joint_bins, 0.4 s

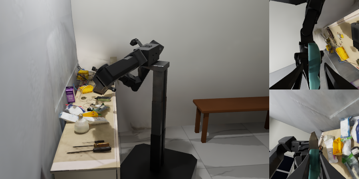R joints -29 -1 50 -107 -94 -20 39, 426 207 229, 1 100 0, 40 0 -91, 19. L joints 53 -87 -97 120 -56 39 16, 358 207 205, 27 -96 -11, 33 20 -92, 42. Torso joints 60. Base. Camera -533 1742 787, 37 -86 -34, -92 -39 0

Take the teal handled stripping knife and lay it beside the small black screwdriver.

128 128 128 128 128 128 128 0 128 129 128 129 128 127 127 99 128 128 128 128
